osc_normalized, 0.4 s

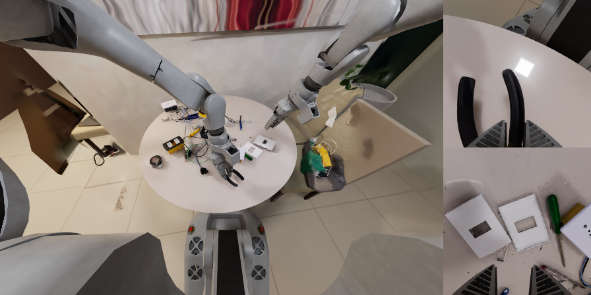R 518 -214 210, 25 22 -94, -46 88 8, 33. L 307 4 94, -23 -17 -96, -61 79 1, 17. Base. Head 0 51. Camera 46 25 625, 63 0 -78, 0 -100 -1

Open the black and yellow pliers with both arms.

[0.000, 0.000, 0.000, 0.000, 0.000, 0.000, 0.42, 0.067, -0.133, -0.005, -0.049, -0.025, 0.111, 1.00, 0.000, 0.000, 0.000, 0.000, 0.000]
